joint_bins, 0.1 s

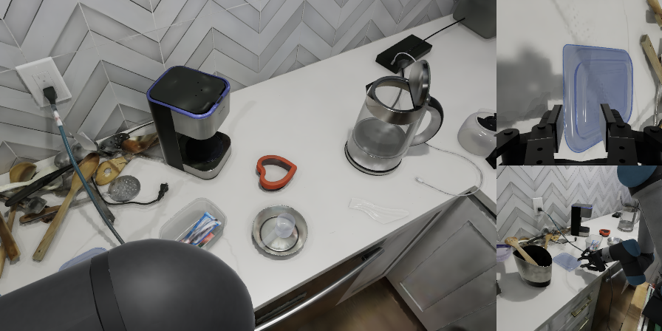R joints -182 -52 155 -243 -76 265, 427 181 46, 76 22 -61, 62 6 79, 30. Camera 150 4 819, 51 -28 -81, -47 -88 1

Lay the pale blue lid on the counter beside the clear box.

128 101 128 155 128 128 103
